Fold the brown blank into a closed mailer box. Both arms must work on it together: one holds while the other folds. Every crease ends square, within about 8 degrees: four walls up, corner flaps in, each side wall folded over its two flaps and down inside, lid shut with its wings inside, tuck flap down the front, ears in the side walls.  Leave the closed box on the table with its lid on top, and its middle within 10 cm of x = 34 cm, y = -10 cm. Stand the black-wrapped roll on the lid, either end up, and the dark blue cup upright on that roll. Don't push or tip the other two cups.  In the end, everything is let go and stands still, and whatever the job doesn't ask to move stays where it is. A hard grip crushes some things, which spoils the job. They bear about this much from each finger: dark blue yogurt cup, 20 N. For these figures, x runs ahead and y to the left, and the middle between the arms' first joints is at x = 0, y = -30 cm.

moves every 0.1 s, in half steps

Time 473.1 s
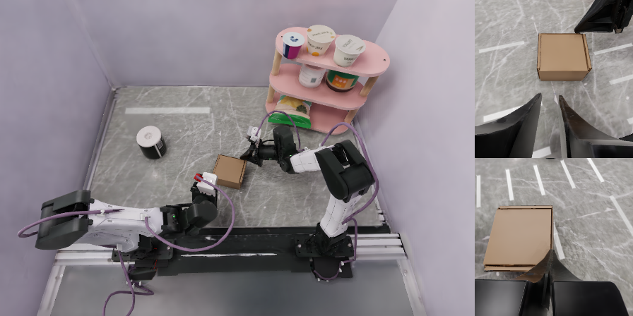C559 R507717379407532519520501598000 L484707346525533591596500474031

R497476507508500505500 L493442507477528520510
R497476507507500503500 L479446516482528516509
R497480507507500503500 L466456522485528514509
R499482506505500504500 L465470523489524512506
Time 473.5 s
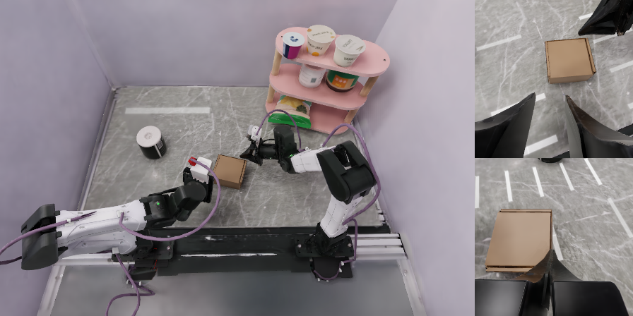C559 R507715379407531520520499598000 L478699351529541586594503467044

R499482506505500504500 L466462529494524506508
R499480506507500503500 L473454532497526502507
R499478506507500503500 L477452534499524498506
R497470507508500505500 L471442540502524496507
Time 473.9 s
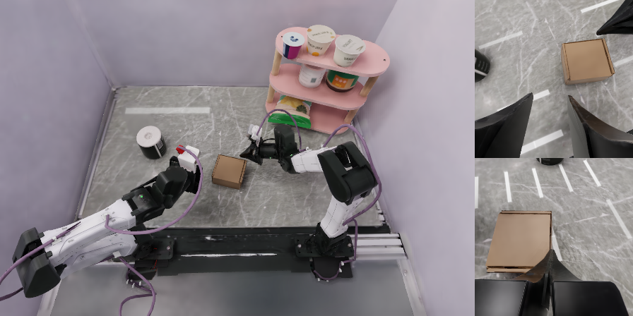C559 R507714380407530520520498598000 L469696357530545584593505464052

R497468507508500505500 L475438539503528493507
R497468507508500505500 L479440537503528493505
R508472497506500506514 L478436540505528492508
R517476489503500505508 L482432538506532494507
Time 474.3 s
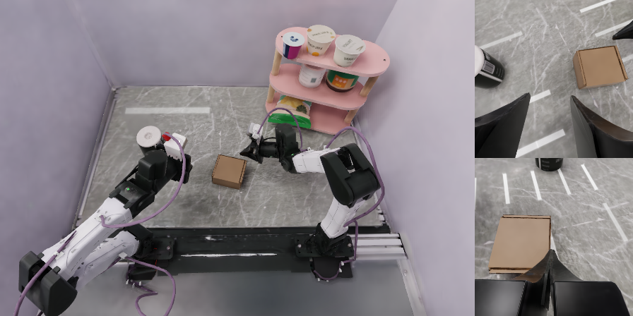C559 R507711379406528521520496598006 L460692364533545583592504462062

R522480486502500503507 L485436536507530493506
R533484477498498504507 L479434542507530493508
R543490470494498506510 L479436542507532493507
R546500464490498504509 L483436540507530493505
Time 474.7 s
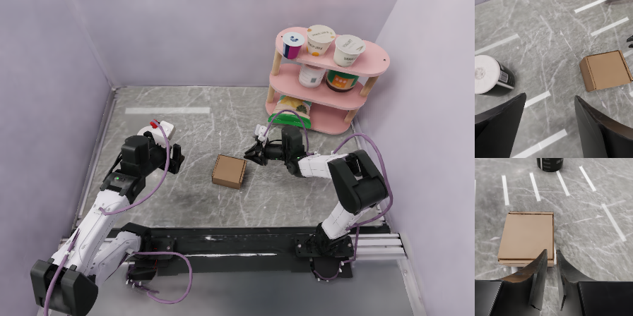C559 R512709376406527522522496597016 L452686370537545581590502457072

R549504457488498503513 L468448535511530491500
R547502455488496503512 L462466526515532490500
R542502459489496505508 L467476519513532491500
R526514459492494505517 L460482519517532489500
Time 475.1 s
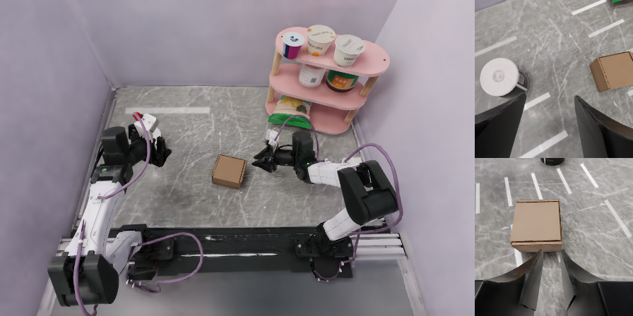C559 R520709370406527523524500597030 L442686374541544580589500454072

R509530459494494506517 L461486520519536488500
R500534462496494505512 L462482519521534489500
R494536468500494507517 L453486523522532490500
R487534475503494508516 L453484523525536491500
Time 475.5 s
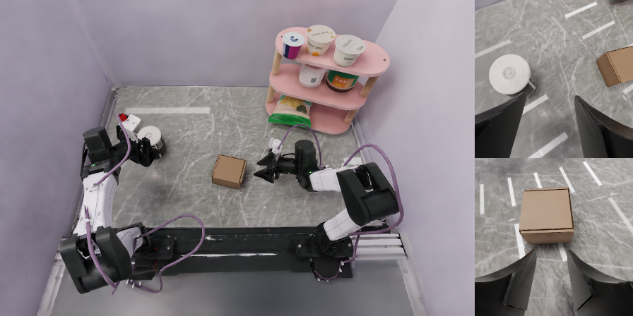C559 R521715365406526522524503597054 L432689376548541577586496448072

R483534477503494508512 L457480522525534491500
R481534486503494508507 L445476526527532490500
R481530500504496507506 L445472526530532491500
R484524508506498506500 L450474522527530490500
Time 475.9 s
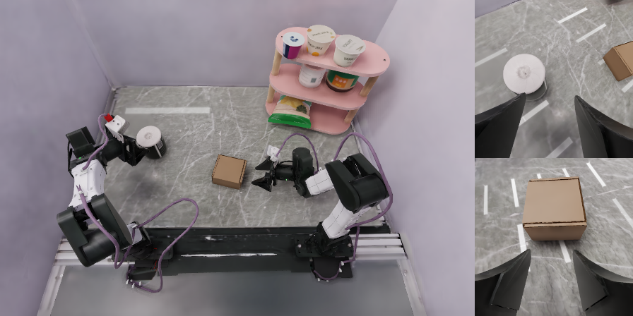C559 R520722362405525520522505597065 L421692380555535575581497442072

R485528507505498504505 L445484518524530489500
R485526507507500503505 L452486514521530489500
R487528509505500504500 L454484513520528487500
R490522506 L473482506517522486500
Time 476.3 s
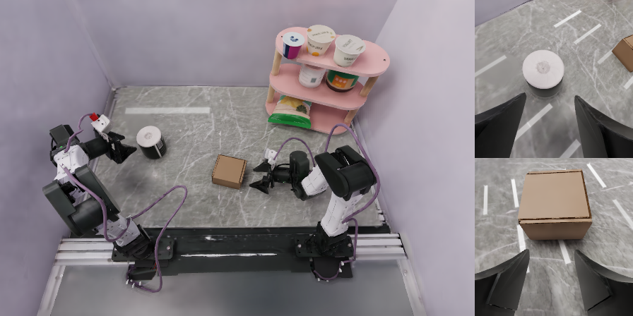C559 R518727362405524520521504598069 L410694383562532572576499435072

R493510507 L484480501516520485500
R494500506 L490478499516516485500
R495498503 L482474505516514485500
R497502502 L483478504514510484500
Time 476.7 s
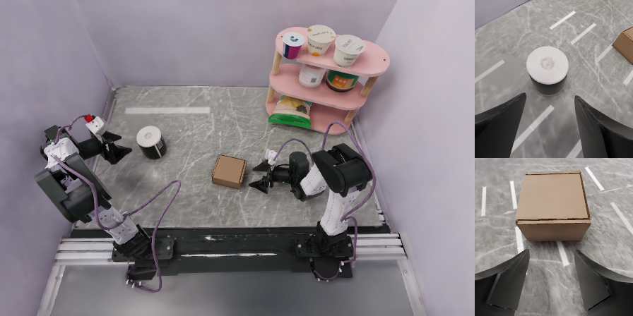C559 R518727363405522520521502598069 L406696383566530569572501430072

R497506499 L488474503513510482500
R497506499 L492474503513508482500
R497504499 L490472504513506482500
L489472505511504481500
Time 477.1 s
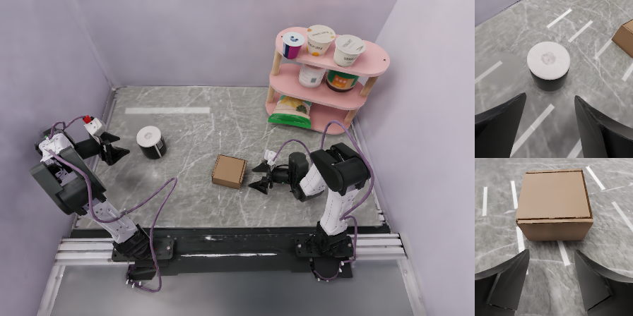C559 R518728362405523520521503598069 L404698383568532566569501428072

R500500500 L500500500500500500500
L500500500500500500500
L508502497
L507486500503496498500
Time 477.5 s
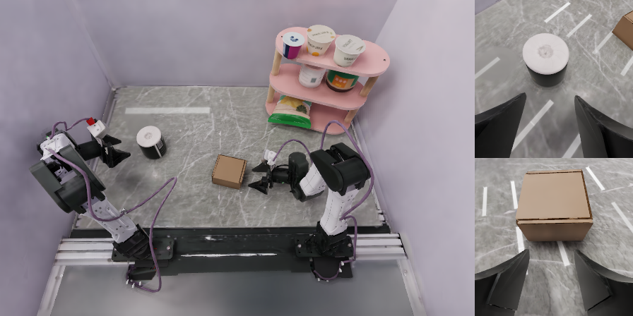C559 R517728362405522520521503598069 L405701382568535564568501427072

L508476502506496494500
L507474503506498494500
L507480503504498491500
L508482502504500491500
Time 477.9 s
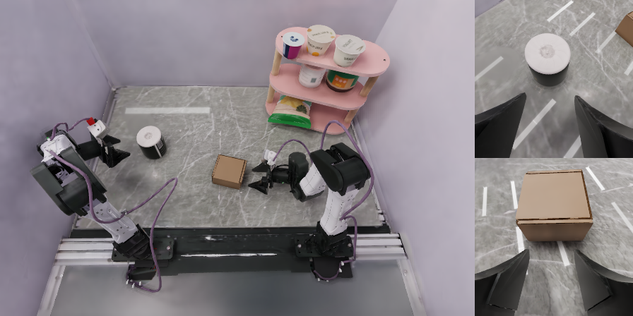C559 R517728362405522520521503598069 L404701382567536565569503428072

L510482501504500491500
R490502504 L510484505506498484500
R479502508 L509488511509496480500
R468500513 L509494513513494475500
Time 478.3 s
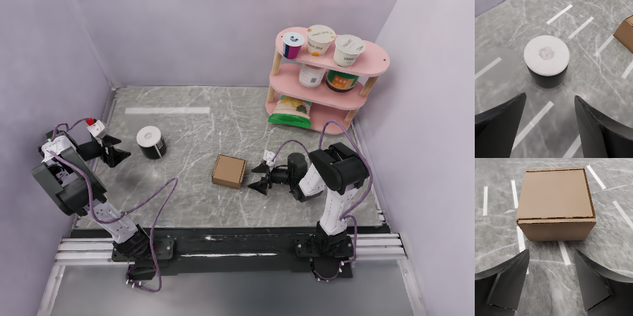C559 R516729362405523519521504598069 L405701382567533566570500429072

R462496522 L505496518515492476500
R462490529506498501500 L503498519516494480500
R463490528503498501500 L501496521516496485500
R460492526503494501500 L500494522517498489500
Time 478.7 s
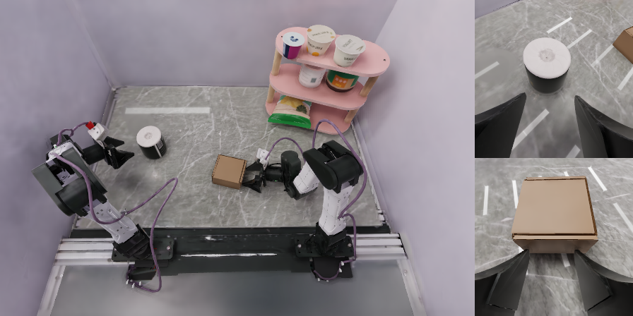C559 R511728364404523518519502598069 L406703384567525570573495431072

R455496519500492500500 L503498519516500492500
R447502517499488498500 L506502517515500493500
R444502517497486499500 L508504516515502493500
R440500517497486499500 L508504516515502493500
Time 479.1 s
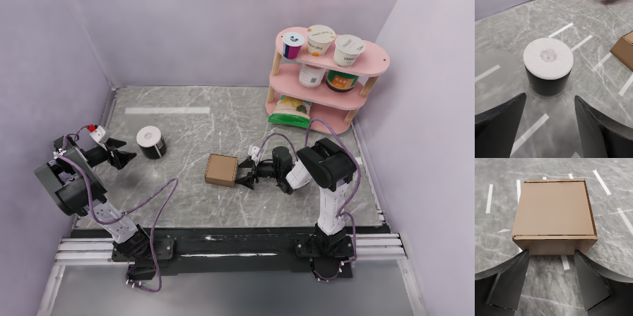C559 R503728367403522513513501599069 L407706385567522571574495433072

R440502517497488499500 L506504517515502493500
R440502510496492498500 L506506517513504494500
R439502508496494498500 L508510516513504494500
R439502508 L508512516511504495500
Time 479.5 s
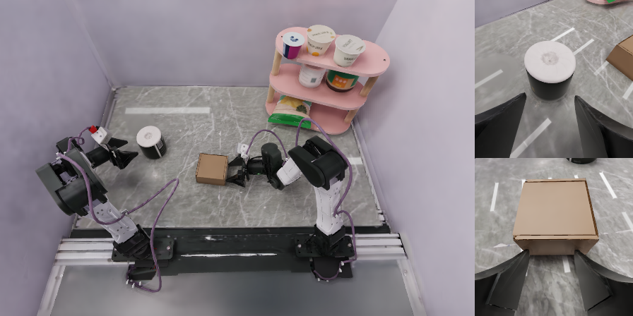C559 R494728368403522507508501600069 L408707387567518573574497433072

R438500514 L510520515507504493500
R439500515 L511522517507504493500
R439500515 L509520518508504495500
R444498517 L512520516508504495500
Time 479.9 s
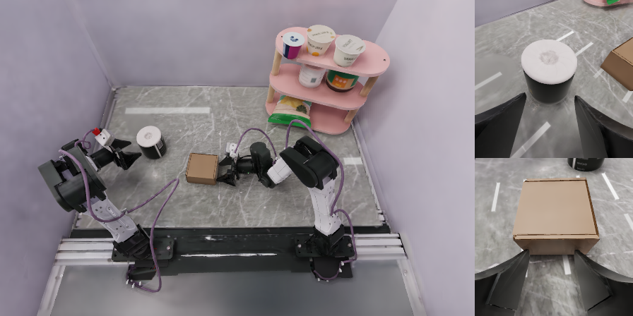C559 R484729369403522506507502600069 L409710388567515573574496433072

R450500515 L510518515507504496500
R462498515 L508518516508504497500
R468498513 L508518516508502497500
R483496511 L508516512505502497500
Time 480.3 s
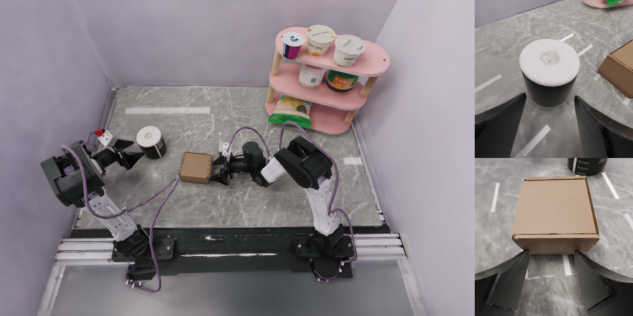C559 R479729370403523507507502600069 L411713390567512573574496432072

R494496509 L505510508
R519492504 L500502507
R537490502 L499502506
R545472504 L499506503
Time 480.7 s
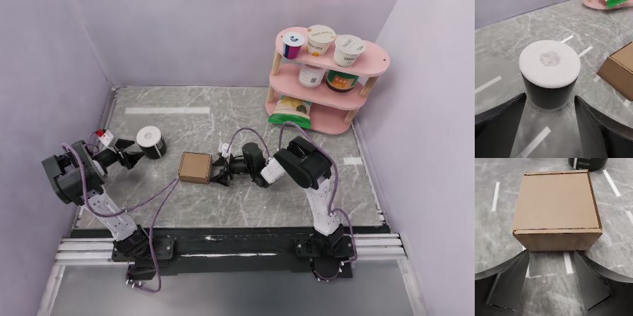C559 R481731369403525507508505600069 L411713390567511573574497433072

R543448508 L501508502
R529428515506500506500 L501508502
R516424514509496506505 L500506500
R513444506505496504505
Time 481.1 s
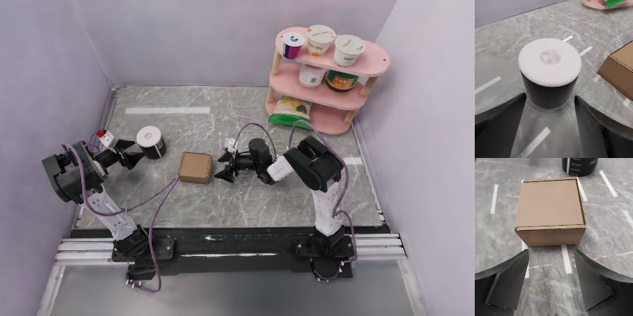C559 R484724371403523509510504599072 L411714390568511573573496432072

R514462503
R512464504
R512460507
R510454508506496501500
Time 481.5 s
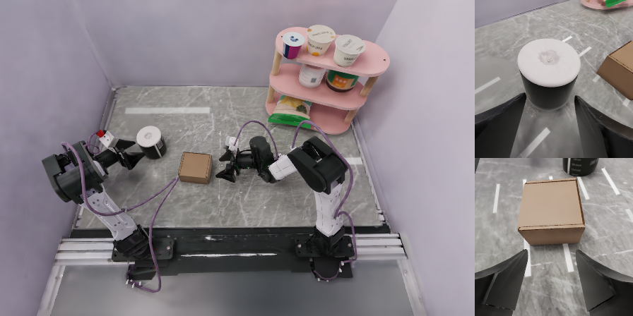C559 R486722371403524508510506599074 L411714390568511572573496432072

R508454509506496501500
R508452509507496503500
R505456511507498503500
R503460512508498505500
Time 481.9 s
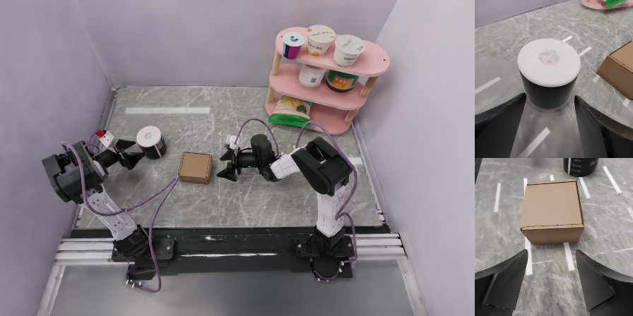C559 R487720370404525507509506599074 L411714390568511572573496432072

R501464513508498505500
R501464513508498505500
R501464513508498505500
R501464513508498505500
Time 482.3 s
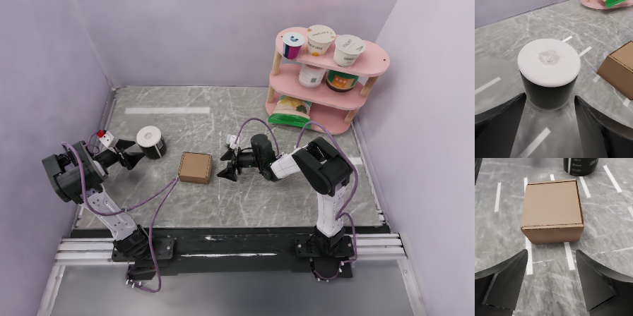C559 R487720371404525507509507599074 L411714390568511572573497432072

R499466513509498506500
R498474508508498505500
R497488502
hold
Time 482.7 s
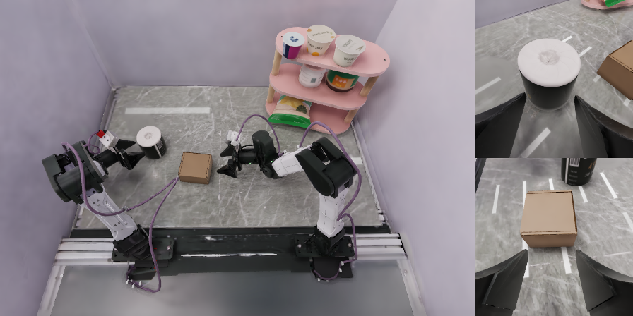C559 R487716372403523508508503600074 L411714390568511572573497432072

hold
hold
R492488524500494500500
R486474549499486503500
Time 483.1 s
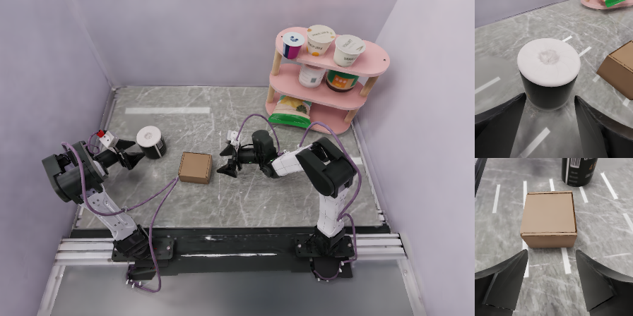C559 R486714374403522506507502600074 L411714390568511572573496432072

R485472555500486504500
R489486557495482503500
R491512546486478497500
R490526533484480494500
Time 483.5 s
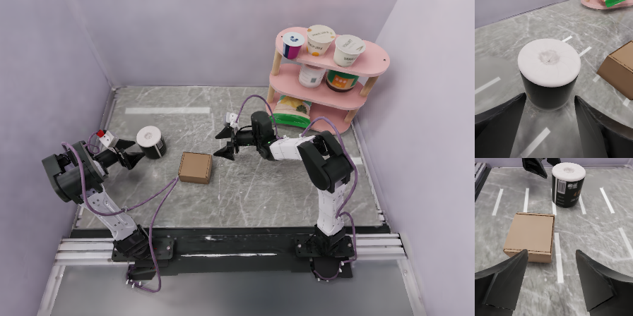C559 R483704386401516500500497600074 L411714390568511572573496432072

R481522541485478495500
R473526543486476497500
R476534532486480497500
R469552534485480495500
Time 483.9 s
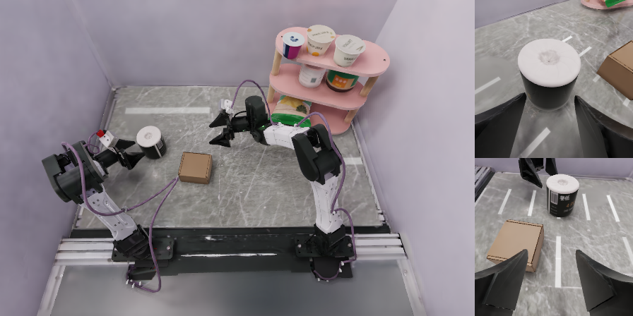C559 R478701395401514491490496599074 L411714390568511572573496432072

R464566530484480494500
R461562528487482494500
R457566532487482494500
R455568529484480494500
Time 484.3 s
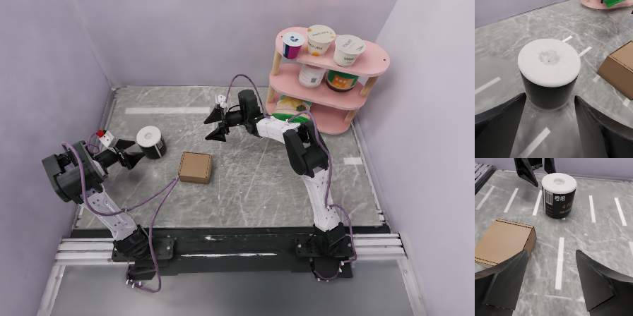C559 R472704403402514483483496598074 L411714390568511572573496432072

R458558527485482495500
R458566520485484495500
R463574505481484493500
R460570504484484494500
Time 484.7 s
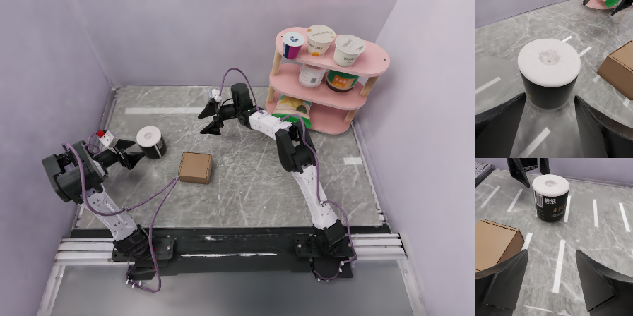C559 R466706411403512478477496597074 L411714390568511572573496432072

R464574492484488494500
R473576477483490492500
R478576469483492492500
R483564473487494494500
